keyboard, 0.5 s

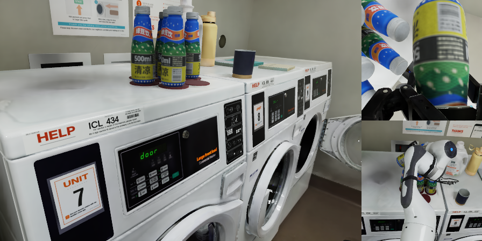R -78 -180 761, -77 61 21, -64 -73 -22, 63. Camera 145, 2 33 94, 100 -5 0

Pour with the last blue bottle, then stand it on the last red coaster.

> d52 f4 w25 k5 j5 x40
